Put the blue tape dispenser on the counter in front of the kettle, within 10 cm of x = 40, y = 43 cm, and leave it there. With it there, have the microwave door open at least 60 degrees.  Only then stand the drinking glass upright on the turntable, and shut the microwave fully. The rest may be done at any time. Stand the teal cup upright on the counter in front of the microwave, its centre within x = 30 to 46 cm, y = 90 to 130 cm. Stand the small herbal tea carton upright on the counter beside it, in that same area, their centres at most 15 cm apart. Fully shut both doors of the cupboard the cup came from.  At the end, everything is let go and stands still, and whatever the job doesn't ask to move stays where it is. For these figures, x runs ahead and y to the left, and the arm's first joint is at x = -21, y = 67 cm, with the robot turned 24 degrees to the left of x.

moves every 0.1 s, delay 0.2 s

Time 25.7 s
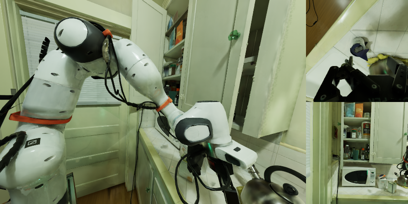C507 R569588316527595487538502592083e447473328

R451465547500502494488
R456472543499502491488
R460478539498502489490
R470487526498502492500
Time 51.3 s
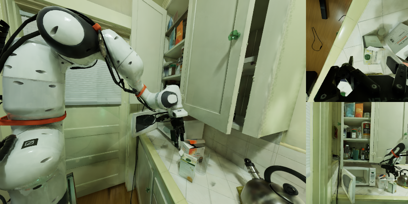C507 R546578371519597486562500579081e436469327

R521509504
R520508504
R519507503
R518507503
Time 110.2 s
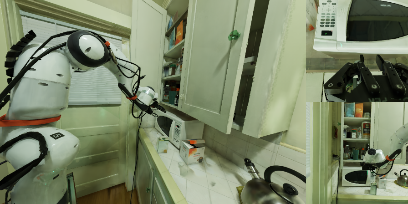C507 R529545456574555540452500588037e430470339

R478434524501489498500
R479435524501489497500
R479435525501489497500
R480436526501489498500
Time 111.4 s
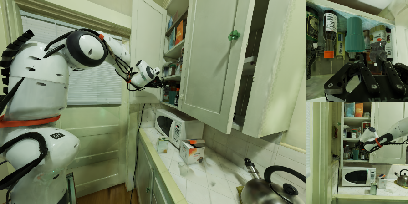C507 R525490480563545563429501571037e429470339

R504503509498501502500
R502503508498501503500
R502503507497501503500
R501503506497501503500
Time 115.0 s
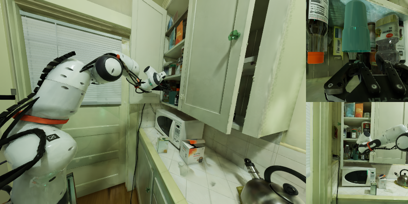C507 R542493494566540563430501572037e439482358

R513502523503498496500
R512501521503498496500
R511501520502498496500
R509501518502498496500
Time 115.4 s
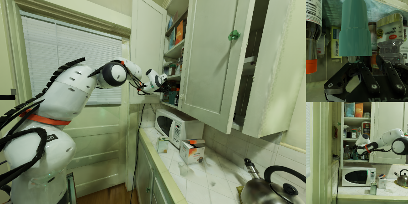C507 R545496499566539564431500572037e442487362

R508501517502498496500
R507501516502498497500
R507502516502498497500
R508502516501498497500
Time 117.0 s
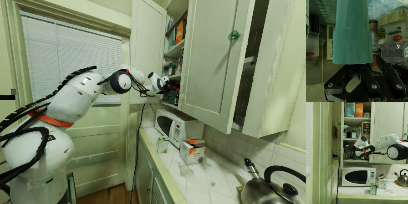C507 R550499505567537565430501571037e447495368

hold
hold
hold
hold
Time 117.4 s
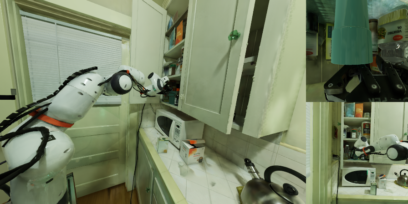C507 R550499506567536566429501571037e447496368

hold
R499500499500500501464
R499500499500500501464
R499500499500500501467
R499500498499500500477
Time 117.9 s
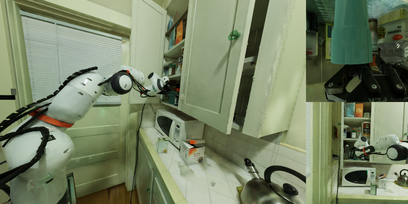C507 R550499506566535566429501571029e447496368

R499500498499500500486
R500503498499500501493
R500503499499500501493
R500503498499500501493
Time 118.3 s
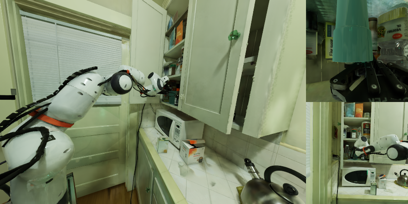C507 R550498506566535566429501571008e447496368

R500503498
R500503498
R500503498
R500503498
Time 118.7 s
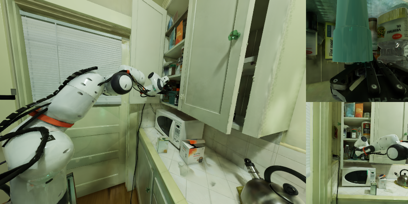C507 R550498506566535566429501570008e447496368

R497496497
R494489496
R483487490499501500493
R473485485500502500493
R462487478500504499493
R456489472501507500493
R454492468502508500493
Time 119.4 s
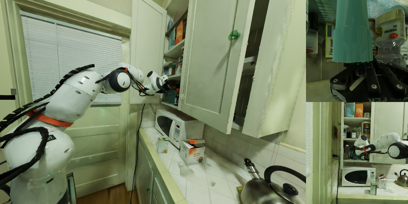C507 R546497504566537565429502571008e444492366

R466495473502506501493
R467498472503507501493
R467499471502508501493
R462498469502509501493
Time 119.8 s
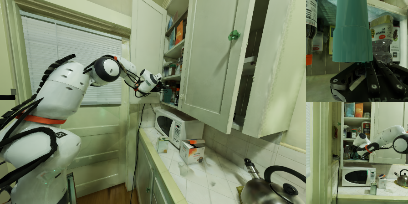C507 R534495498570537561434503575008e433483360

R467496476503507501493
R468501474503507501493
R471508472503508500493
R470514469503510500493
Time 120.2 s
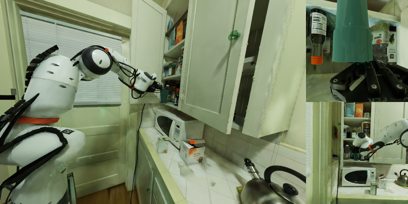C507 R526497493574537556439504579008e427477355

R476508477503508500493
R482513479504507500493
R490519480504508499493
R495528479504509499493
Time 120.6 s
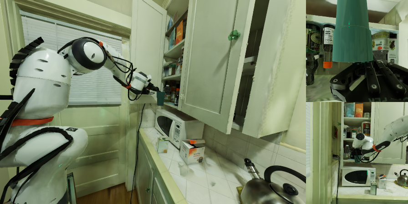C507 R517503485579538548447504584008e422472347

R497520485504507499493
R499520488504506499493
R502521489505506498493
R504526488505507498493
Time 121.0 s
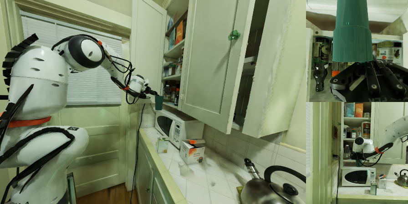C507 R515514479582539542453504588008e421471344

R504518491505506498493
R504520493504506498493
R505522494504506497493
R506528494504507496493
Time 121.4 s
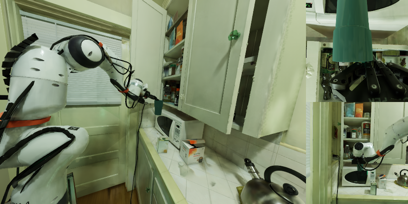C507 R515525474584540536459504591008e421471345

R506520498505505496493
R506521499505505496493
R507523499505505496493
R508528498505506496493
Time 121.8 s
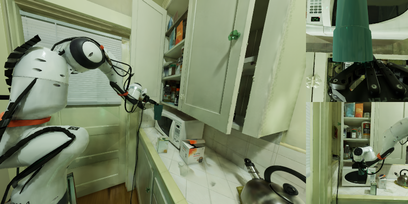C507 R515536470586540531465504593008e420472346

R507520501504504496493
R508521502504504496493
R509523503505503496493
R509528502505504496493
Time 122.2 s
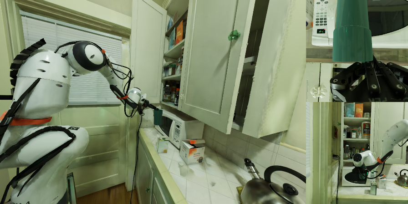C507 R516547467588540526470504595008e419474350

R509520503505503496493
R510523504504502496493
R511525505504502496493
R512531504505502496493
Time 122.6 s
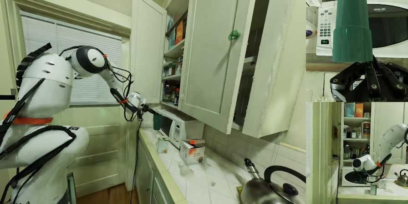C507 R516558464589540523473504596008e418476355

R511522506505501496493
R510525507505500496493
R509528508505500497493
R509529508505500497493
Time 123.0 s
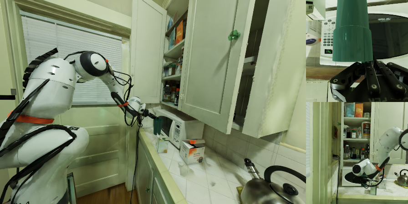C507 R517568462590539520476504597008e417479360

R508530509504500498493
R508526511504499498493
R508520513504498498493
R508514515505497498493
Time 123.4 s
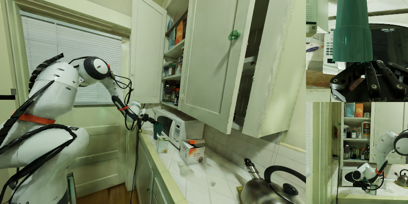C507 R518580459591538517479505598008e416484366

R507509517505497498493
R507506518505497498493
R506501519505497499493
R507500519505497499493
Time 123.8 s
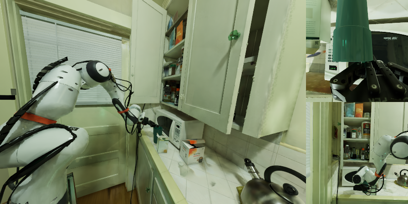C507 R519587457591538516480505598008e415487369

R507500519505497499493
R507502519505496499493
R507503519505496499493
R507501520505496499493
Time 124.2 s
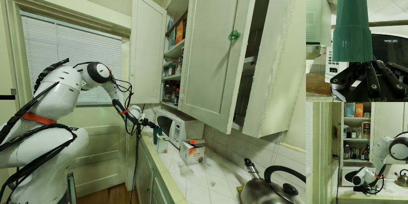C507 R519589457591538516481505598008e415488370

R506501519505497499493
R506501518505497499493
R506501518505497499493
R506501518505497499493
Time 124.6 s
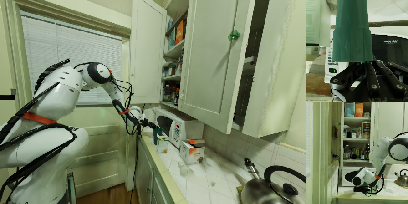C507 R519589457591537517480505598008e415489371

R506501518505497499493
R506501517505497499493
R505501515504497500493
R504501511502498500493
R502502508
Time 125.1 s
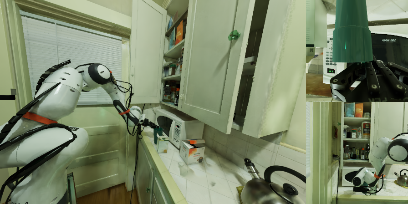C507 R520589459592536519479503598008e415489372

R501501505
R500501503
hold
hold
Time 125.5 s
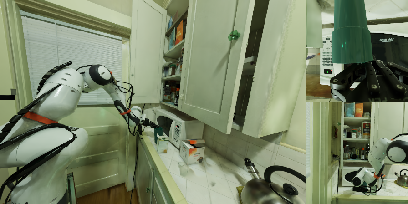C507 R520589462591535520478502597008e415491373

hold
hold
R500501500501500501529
R500501500501500501529
R500501500500500501528
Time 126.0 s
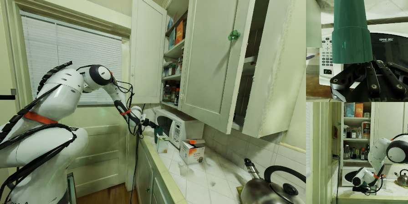C507 R520589462591535520478502597008e415491373

R500501498500500500518
R500500498500500500509
R500497499
R500495499
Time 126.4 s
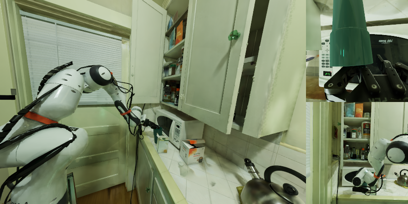C507 R520591462591536521477501597036e416491374

R500494500
R500494500
R500494500
R499494499
R499495499
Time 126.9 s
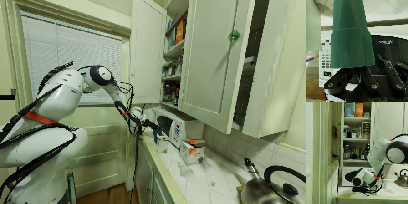C507 R521591462591536521477501597037e416491374

R486488496
R474481492
R461473488
R454468483
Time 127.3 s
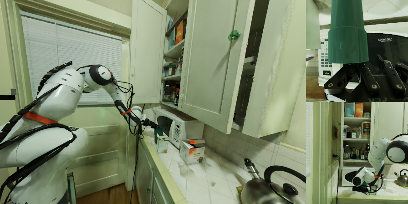C507 R520589463591536522477500597037e415490372

R451468480497501500464
R452472478497501500464
R457478478496502501467
R457482480496501501476
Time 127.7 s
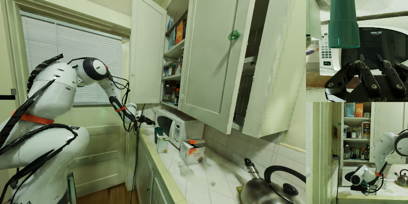C507 R508580463591534524475498597029e412483365

R455484482496501501486
R453484484496500501500
R463489485497500501500
R463489486497500501500
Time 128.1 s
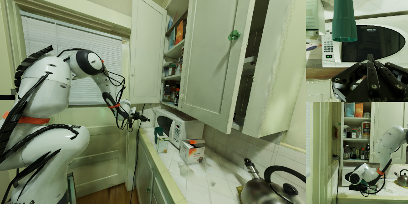C507 R495573462590535526473499596000e411477356

R462488486496500501500
R457486486496500501500
R464489487496500501500
R462488487496500501500
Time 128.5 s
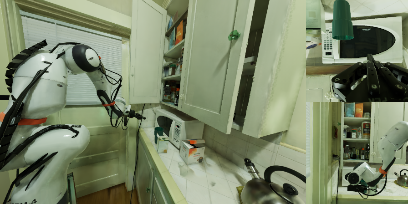C507 R484569461589535529470498595000e410473350

R462488487496500501500
R458486487496500500500
R465489488496501500500
R465488489496501500500
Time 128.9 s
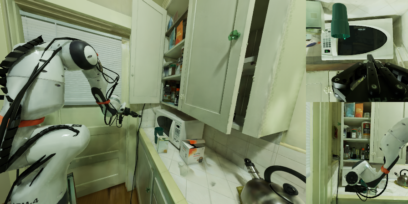C507 R472565462588536531467498594000e410471345

R464486491496502500500
R460483493496502499500
R467486493496502499500
R460480500497503498500
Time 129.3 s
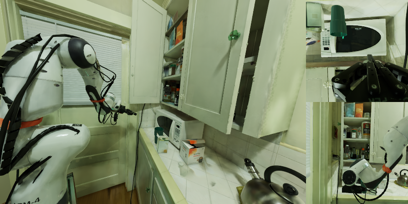C507 R461560462588535533466498594000e410470341

R453473506497505498500
R445465514497507496500
R439460520497508495500
R440460526497510494500
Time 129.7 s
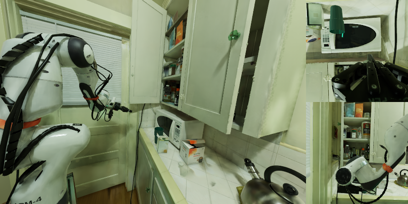C507 R449553463588534532466498594000e408469340

R442462531497511493500
R456466541497512493500
R467470549497512493500
R491484550497510495500
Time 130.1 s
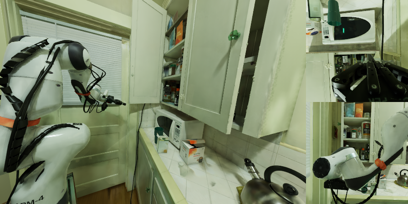C507 R432537470591530528472497596000e401472344

R510496548496508497500
R521505540496506498500
R531508533496505499500
R534510530496503501500
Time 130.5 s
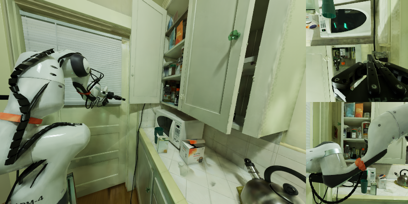C507 R429529483594525522478498597000e393479355

R527511524496502501500
R526511506496501502500
R524511489496500502500
R518511484496500502500
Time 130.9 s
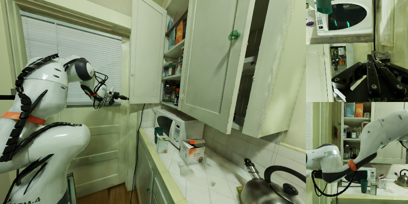C507 R441528490595524519481498598000e394483361

R520511474496499502500
R523510467497498502500
R527510462497498502500
R532510459498498502500
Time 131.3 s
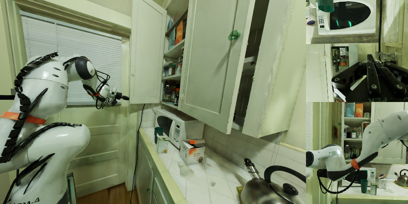C507 R447529487596524518482500598000e396481359

R535510458498497502500
R535511457498497503500
R525512465498497503500
R526512467499498503500
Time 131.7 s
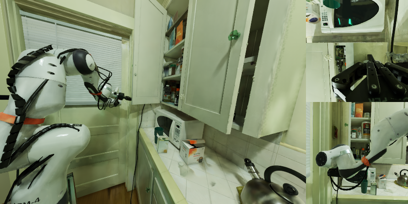C507 R457528478596523518481501598000e402475352

R528511468499498503500
R533511468499498502500
R527510473499498503500
R530510474499498503500
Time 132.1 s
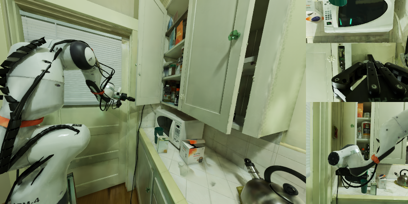C507 R467528469595523519480501598000e408471344

R532509475499497503500
R536509474499497502500
R529509478499498502500
R532509479
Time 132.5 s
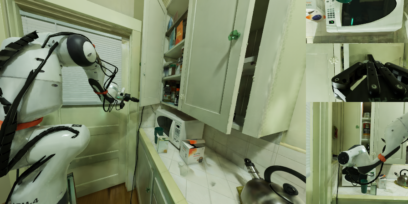C507 R477529463595524520479501598000e413468337

R533509481
R538508482
R531508485499498502500
R534508486
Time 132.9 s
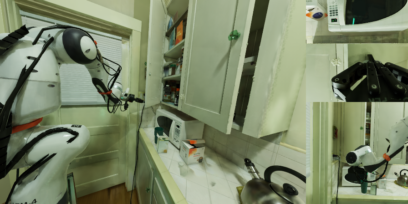C507 R488529457595524521478501598000e418467332

R536508488
R540507489
R532507491
R535507493499498501500
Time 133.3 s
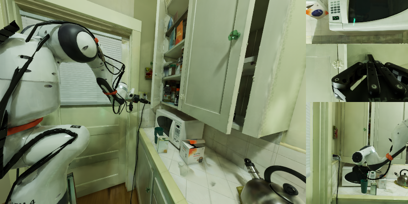C507 R499529454594525522477501597000e421467330

R537506496
R542506498
R535505499
R537504504
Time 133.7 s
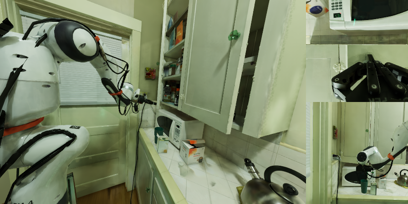C507 R510530451594525523475501597000e423467329

R540504509500499500500
R546504512
R539504512
R541503514
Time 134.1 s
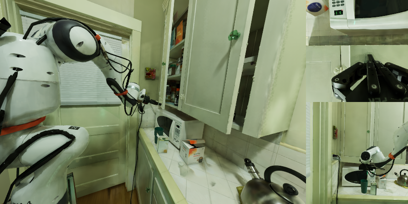C507 R521530449593527525474500597000e424467330

R542503517499499498500
R539503519
R538504519
R534504519
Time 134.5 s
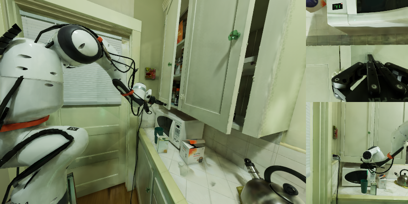C507 R533530450593527525474500596000e424469336

R526504518e505513531
R523505518e506512528
R519505517
R515506515
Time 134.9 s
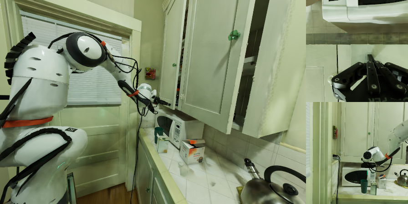C507 R542530452593526526473501596000e425471343

R512506514
R511507513
R510507513
R511507513
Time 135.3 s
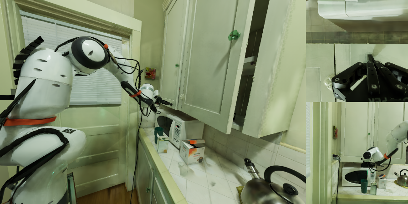C507 R546529453593525526473502596000e427473346

R511507513
R512507513
R509508512
R506508511
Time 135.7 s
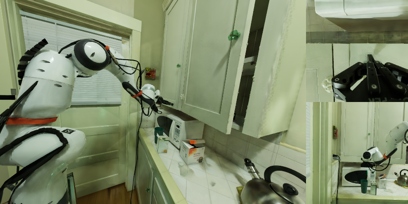C507 R548529455593525526473502596000e427474348

R504508510
R503507509
R503507508
R504506507
